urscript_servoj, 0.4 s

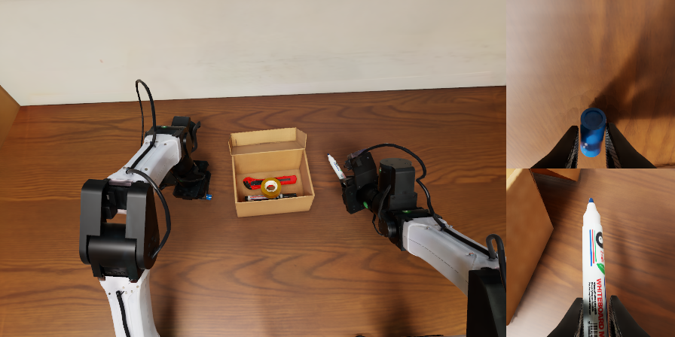R joints 2 90 39 8 -14 -13, 397 -198 86, 70 26 -66, 36 -93 2, 15. L joints -7 127 96 -61 12 -83, 407 170 23, -6 -19 -98, 97 -25 -1, 16. Camera 43 31 792, 50 0 -87, -4 -100 -2
servoj([0.0348, 1.5676, 0.6841, 0.1419, -0.2470, -0.2202]) # right
rq_move(215) # right
servoj([-0.1229, 2.2247, 1.6685, -1.0622, 0.2170, -1.4445]) # left
rq_move(212) # left

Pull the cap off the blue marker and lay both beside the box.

servoj([0.0599, 1.7594, 0.5830, 0.3724, -0.1630, -0.1322]) # right
rq_move(255) # right
servoj([-0.1250, 2.2278, 1.6468, -1.0500, 0.2276, -1.4583]) # left
rq_move(255) # left
